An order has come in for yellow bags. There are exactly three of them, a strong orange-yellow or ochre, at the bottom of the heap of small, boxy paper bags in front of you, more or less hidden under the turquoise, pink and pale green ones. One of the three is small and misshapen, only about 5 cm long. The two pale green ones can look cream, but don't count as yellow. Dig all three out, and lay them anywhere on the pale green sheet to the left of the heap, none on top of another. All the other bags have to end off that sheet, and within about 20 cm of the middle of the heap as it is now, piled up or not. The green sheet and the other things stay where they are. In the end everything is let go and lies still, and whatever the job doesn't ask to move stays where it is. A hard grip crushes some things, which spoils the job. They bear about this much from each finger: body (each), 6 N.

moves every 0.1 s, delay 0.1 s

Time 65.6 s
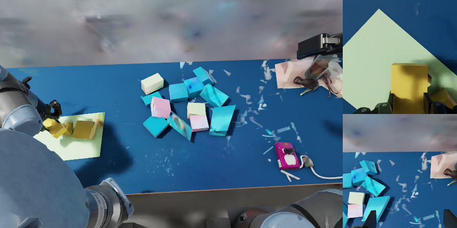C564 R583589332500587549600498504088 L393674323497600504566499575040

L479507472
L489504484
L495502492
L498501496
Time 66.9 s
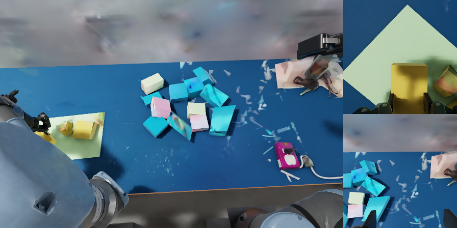C564 R583589332500587549600498504088 L386677314497600504566499575040

L500522500
L500524500
L500524500
L500523500
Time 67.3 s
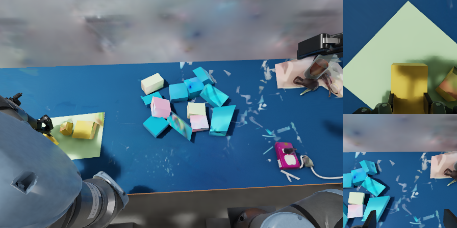C564 R583589332500587549600498504088 L386682314497600504566499575040

L500519500
L500516500
L500511500500500501518
L500507500500500501518
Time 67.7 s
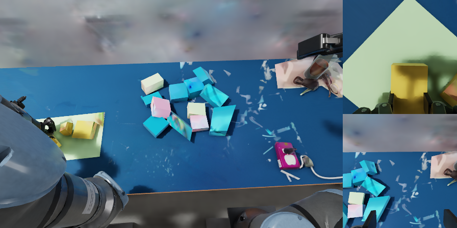C564 R583589332500587549600498504088 L386686314497600504566499575040

L500504500500500500518
L500502500500500500518
L500501500500500500512
hold
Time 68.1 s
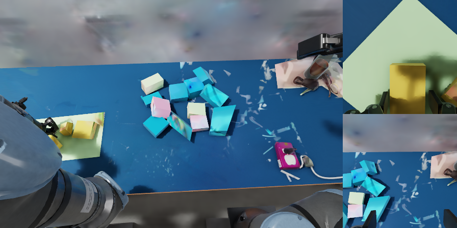C564 R583589332500587549600498504088 L386688314496600504566499575058

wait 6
L500495500
L500490499
L501479499
L500470499
L501457499
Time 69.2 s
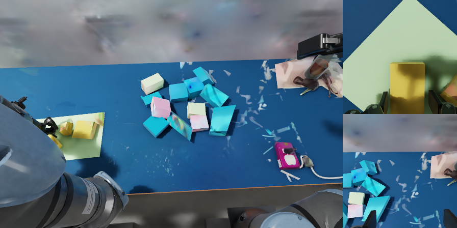C564 R583589332500587549600498504088 L386686314497600504566499575058

L501446498
L501438499500500500530
L500433499500500500530
L500447499500500500530
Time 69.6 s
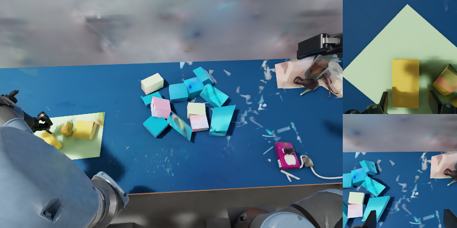C564 R583589332500587549600498504088 L386674314497600504566499575058

L500463499500500500530
L500478499500500500517
L500489500
L500494500
